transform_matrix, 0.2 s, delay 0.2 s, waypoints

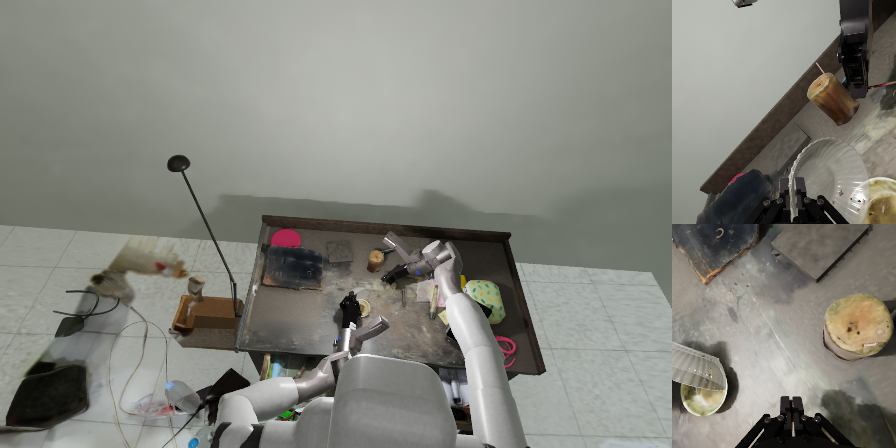R 597 -86 68, 11 55 -83, 81 -53 -25, 2. L 509 27 97, 99 -6 -8, -10 -69 -72, 5. Camera -65 78 1203, 62 2 -78, 7 -100 3
right matrix: 0.576 0.810 0.107 0.597 0.643 -0.531 0.552 -0.086 0.505 -0.249 -0.827 0.068; gripper: 0.002
left matrix: 0.009 -0.100 0.995 0.509 -0.721 -0.690 -0.063 0.027 0.693 -0.717 -0.078 0.097; gripper: 0.005

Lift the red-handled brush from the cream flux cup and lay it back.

right matrix: 0.575 0.810 0.117 0.598 0.641 -0.534 0.551 -0.087 0.509 -0.242 -0.826 0.068; gripper: 0.000
left matrix: -0.018 -0.072 0.997 0.504 -0.743 -0.666 -0.061 0.022 0.669 -0.742 -0.042 0.095; gripper: 0.000
